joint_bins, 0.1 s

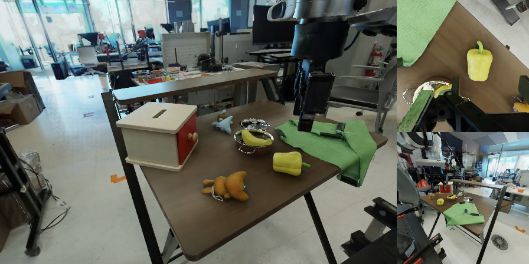R joints 26 17 -9 -133 4 150 -35, 500 154 123, 0 0 -100, -77 64 0, 74. Camera 252 458 279, 84 -31 -45, -37 -93 -4

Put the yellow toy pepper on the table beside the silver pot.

done
